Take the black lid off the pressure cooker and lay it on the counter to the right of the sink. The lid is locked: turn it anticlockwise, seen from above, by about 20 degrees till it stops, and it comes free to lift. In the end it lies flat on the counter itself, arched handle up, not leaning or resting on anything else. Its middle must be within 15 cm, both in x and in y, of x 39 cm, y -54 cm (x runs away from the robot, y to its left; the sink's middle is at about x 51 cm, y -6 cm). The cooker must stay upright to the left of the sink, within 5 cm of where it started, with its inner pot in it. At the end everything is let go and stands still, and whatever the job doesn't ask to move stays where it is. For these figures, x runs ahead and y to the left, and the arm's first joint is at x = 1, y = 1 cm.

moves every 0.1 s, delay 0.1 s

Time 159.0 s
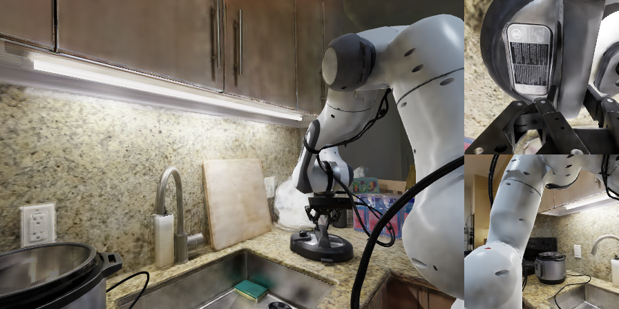C499 R586574478508593536402500521028e570455357

R500501498
R500501498
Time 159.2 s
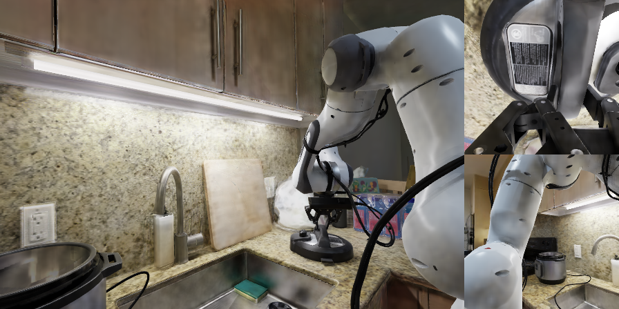C499 R586574479508593536402500521028e570456357

R500501497500501500528
R500501497500501500528
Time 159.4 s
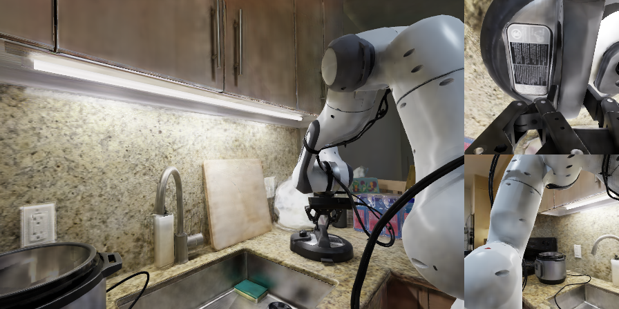C499 R586574479508593536402500521028e570456357

R500500497500501500536
R500500494499501501529
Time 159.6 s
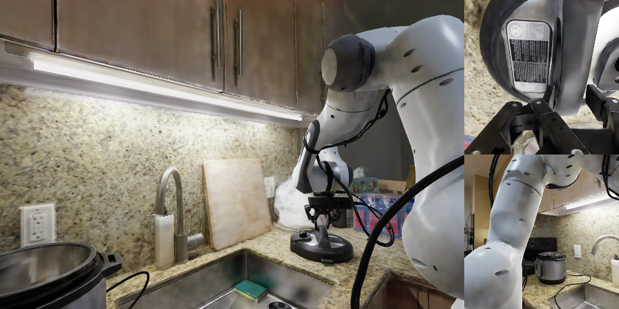C499 R586574479508593537402500521039e570456357

R499487487498501501529
R498472481498501500520
